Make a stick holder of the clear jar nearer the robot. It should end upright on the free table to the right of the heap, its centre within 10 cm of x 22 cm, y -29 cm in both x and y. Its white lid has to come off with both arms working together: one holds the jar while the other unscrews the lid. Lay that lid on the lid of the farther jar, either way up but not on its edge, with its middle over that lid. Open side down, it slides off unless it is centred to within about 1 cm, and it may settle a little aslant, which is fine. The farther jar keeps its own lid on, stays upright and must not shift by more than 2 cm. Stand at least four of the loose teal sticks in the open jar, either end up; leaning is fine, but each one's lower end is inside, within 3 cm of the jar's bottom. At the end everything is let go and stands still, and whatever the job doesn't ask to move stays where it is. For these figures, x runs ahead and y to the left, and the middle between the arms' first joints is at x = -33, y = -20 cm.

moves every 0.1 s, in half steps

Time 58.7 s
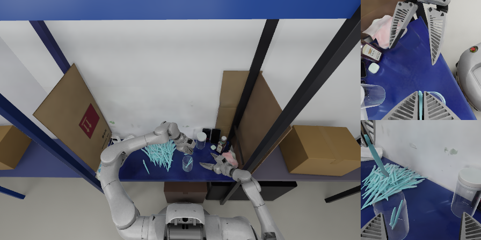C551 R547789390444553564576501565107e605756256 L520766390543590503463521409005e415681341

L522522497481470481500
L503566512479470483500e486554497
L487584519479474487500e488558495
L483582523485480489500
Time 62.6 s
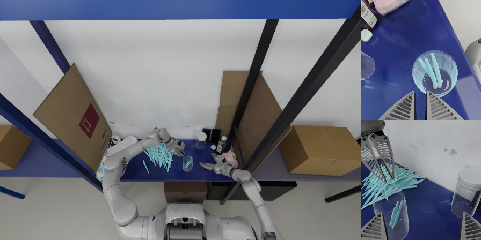C551 R547789390444553564576501565107e605756256 L503799404542591503468518407015e413697340

L467506526521526519500
L465510526519526519500
L465512526519526519500e510472507
L465514526521526519500e510472507
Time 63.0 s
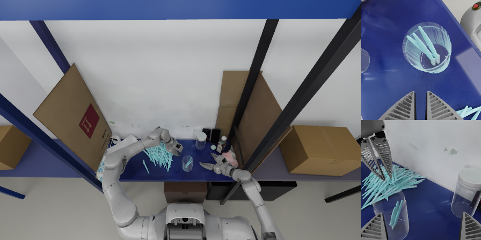C551 R547789390444553564576501565107e605756256 L496803407532595507451523416015e415694342

L468510534523528519500
L468514530521528519500
L467520526521526517500
L467522526521526517500
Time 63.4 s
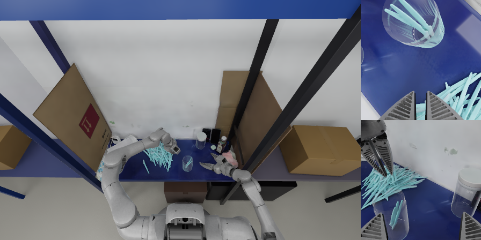C551 R547789390444553564576501565107e605756256 L487807414519596519431527433015e416691342

L465524524519526519500
L467524524519526519500e506492504
L469524524519528519500
L471518528521528519500
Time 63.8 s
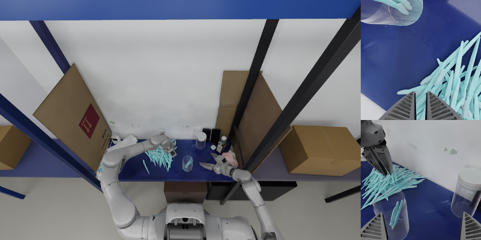C551 R547789390444553564576501565107e605756256 L479812419511596528418524448015e416690343

L475522521519526517500
L479522515515522515500
L485518511511516511500
L494518506508514508500
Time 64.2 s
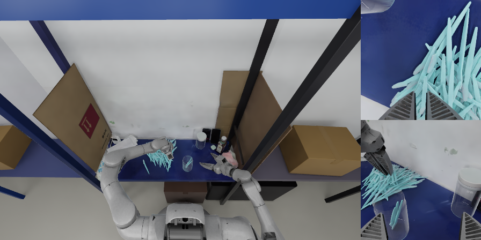C551 R547789390444553564576501565107e605756256 L474816423505593537409519463015e416691343

L500520504508512506500
L502520500506510506500
L502518496504508506500
L504516498504506504500
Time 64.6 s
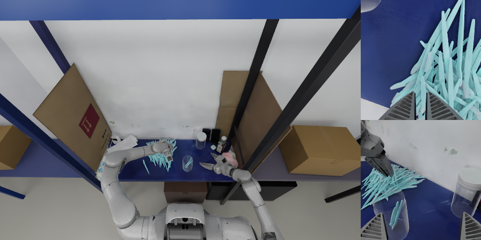C551 R547789390444553564576501565107e605756256 L473818424503591542406516471015e417693343

L504516498504506504500
L504516498502506504500
L504516498502506502500
L502514500504506502500
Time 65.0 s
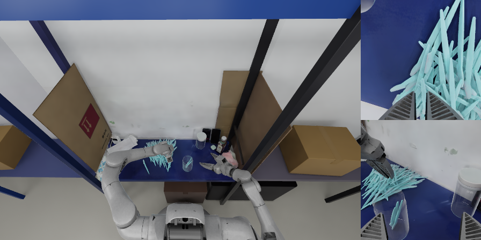C551 R547789390444553564576501565107e605756256 L474820424502590544405515474015e418694343

L500510498
L502506498
L502504498
L502504498
L500504498
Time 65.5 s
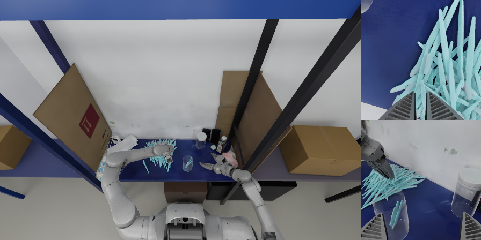C551 R547789390444553564576501565107e605756256 L474821424503590544404515475015e418694343

L500504498
hold
hold
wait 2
L500524504500496500500
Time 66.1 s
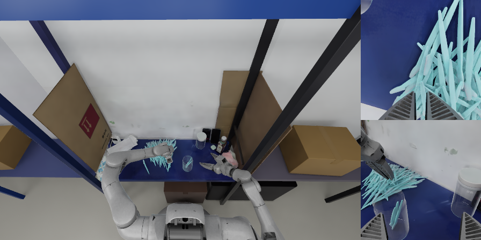C551 R547789390444553564576501565107e605756256 L474821423503590544404515475015e417694343

L500542508500492500500
L502534504498494500500
L504522500
L504516500
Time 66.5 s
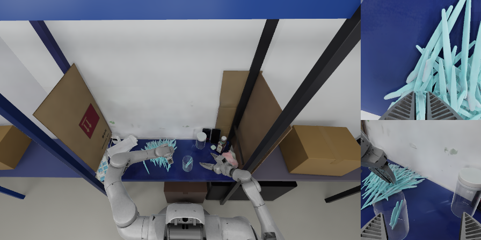C551 R547789390444553564576501565107e605756256 L474828425501590544405515472015e421698344

L502510498500500500495
L502504500500500500495
L502500500500500500495
L500500500500500500495
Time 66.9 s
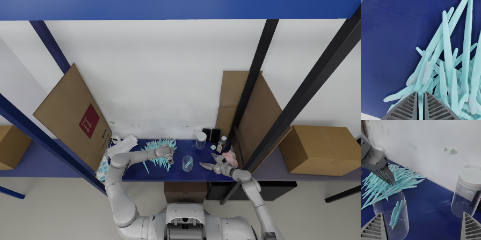C551 R547789390444553564576501565107e605756256 L474829424501590544405515472006e421699344

L500500500500500500495
L500498500500500500495
L500498500500500500495
L500500500500500500495
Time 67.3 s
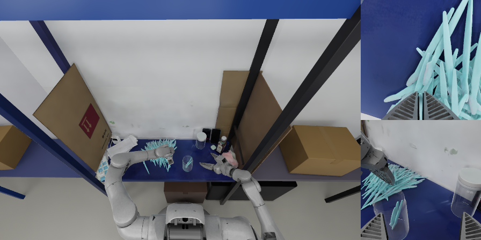C551 R547789390444553564576501565107e605756256 L474829424501590544405515472005e421699344

L500470502500500500508
L500440502
L500450504
L498478504
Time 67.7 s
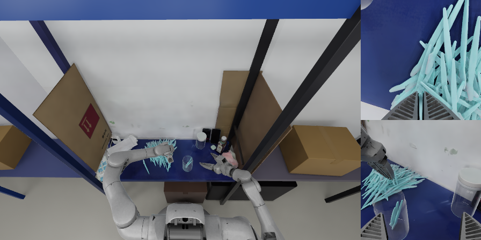C551 R547789390444553564576501565107e605756256 L474822425501590544405515472005e419695344

L498496500
hold
hold
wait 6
L513482489496492496500
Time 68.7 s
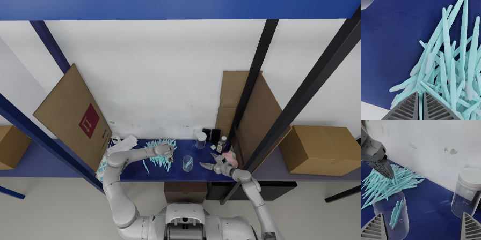C551 R547789390444553564576501565107e605756256 L474821424501590543406515471005e419694344

L527466479489486491500
L547446472487482485500
L552434463485476483500
L556430461483474481500
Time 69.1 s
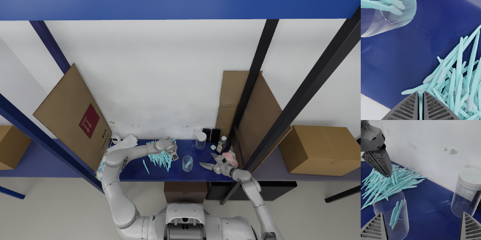C551 R547789390444553564576501565107e605756256 L484810417506594533413521455005e418690343

L556432461483476481500
L556432461483476481500
L556432461483474481500
L554432461483474483500
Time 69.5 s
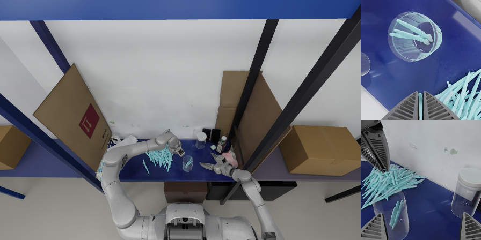C551 R547789390444553564576501565107e605756256 L495795408514596522427525436005e417686343

L556434459483476483500e510462501
L558434461483476481500e510458501
L559424471485474481500
L560426467485474481500
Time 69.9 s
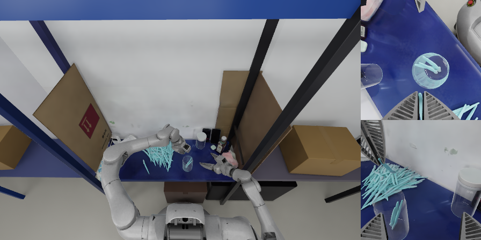C551 R547789390444553564576501565107e605756256 L506783400524596514442525423005e418680343

L558434459483476483500
L556436457483476483500e508472500
L554436459481474483500e506472498
L545452478485474483500
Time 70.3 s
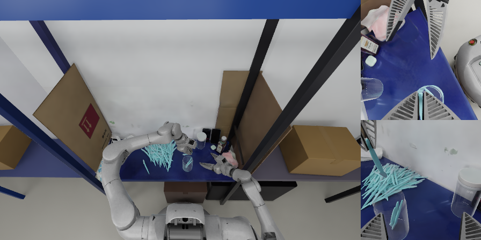C551 R547789390444553564576501565107e605756256 L519767391537593505463520409005e419676342

L537480482485474483500
L516534493481476483500
L497568510481476485500
L491564511487482489500
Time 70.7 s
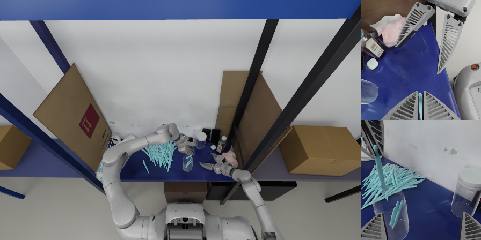C551 R547789390444553564576501565107e605756256 L522772391547588502481513403005e416684342

L490562509489486491500
L489570513489486491500
L485578513487486491500
L482578509489486491500
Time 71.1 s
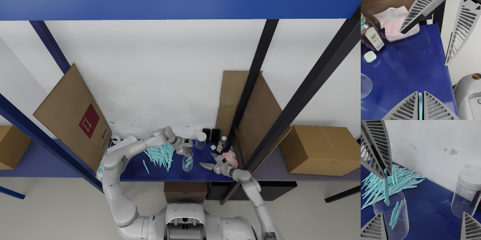C551 R547789390444553564576501565107e605756256 L520785393553585501491507401005e413693341

L480578509491488490500
L478576505492490492500
L482576503492490494500
L488572499494494496500
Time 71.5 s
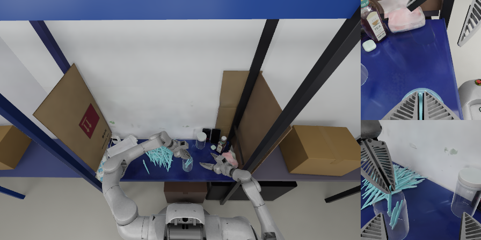C551 R547789390444553564576501565107e605756256 L516798395557582500498502400005e411701339

L492556496
L496538498
L500528500e502524496
L500520498500498500514e500520496
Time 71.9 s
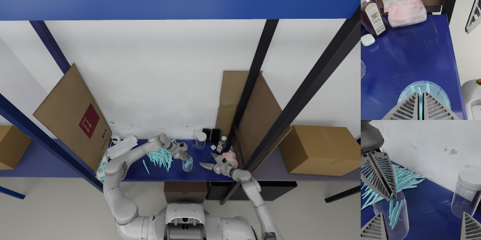C551 R547789390444553564576501565107e605756256 L516804396558582501498502400005e412705338

L501516490498498500510
L500510494
L500508494
L498508496
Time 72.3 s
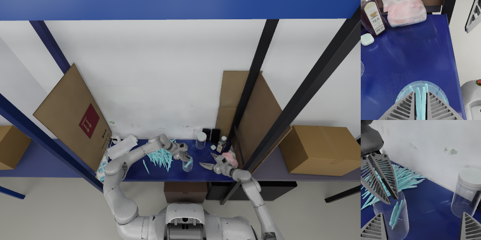C551 R547789390444553564576501565107e605756256 L516805395558581501499501400015e411706338

L498508496
L496472496
L494436498
L496444506
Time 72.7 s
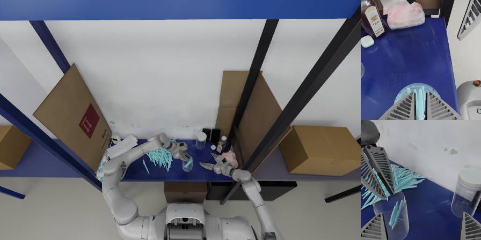C551 R547789390444553564576501565107e605756256 L515799394558582500499501400015e410703338

L496478506
L498496500
L500496500
L502496500
L502496500
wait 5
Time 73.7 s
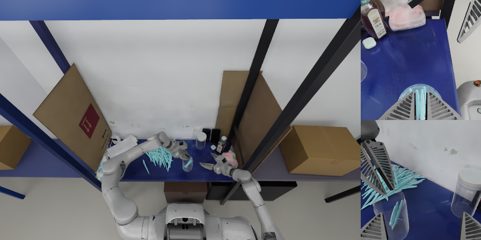C551 R547789390444553564576501565107e605756256 L515797395558582500499501400015e409702337

hold
L484476497500500500517
L470452494500500500517
L450428495502500500537
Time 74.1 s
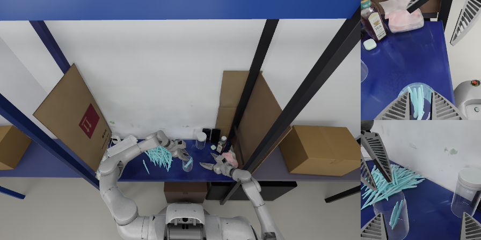C551 R547789390444553564576501565107e605756256 L511791393558582500498501400037e407699336

L437412491500500500530
L456444498500498502515
L482482505
hold
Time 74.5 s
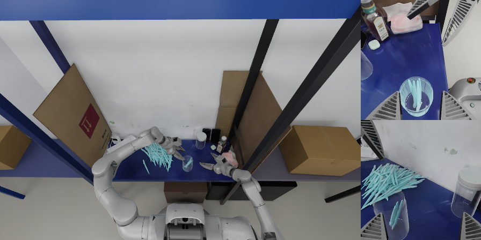C551 R547789390444553564576501565107e605756256 L505781392557582500499501400058e401694332

hold
hold
hold
hold
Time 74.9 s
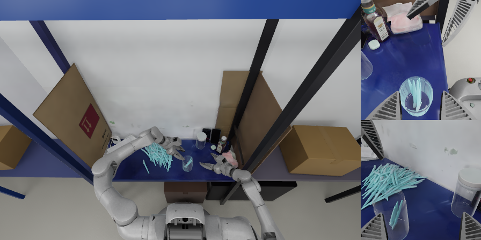C551 R547789390444553564576501565107e605756256 L505781392557582500499501400059e401694332

hold
hold
hold
hold
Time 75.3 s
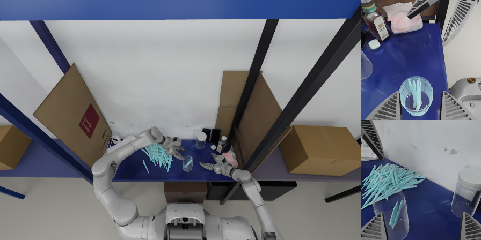C551 R547789390444553564576501565107e605756256 L505781392557582500499501400059e401694332

hold
hold
hold
hold
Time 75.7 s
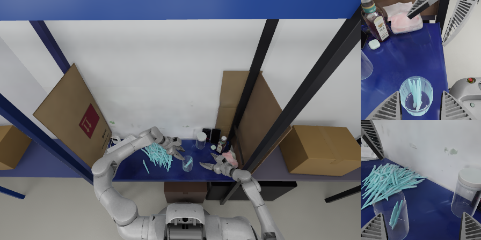C551 R547789390444553564576501565107e605756256 L505782392557582500499501400059e401694332

done
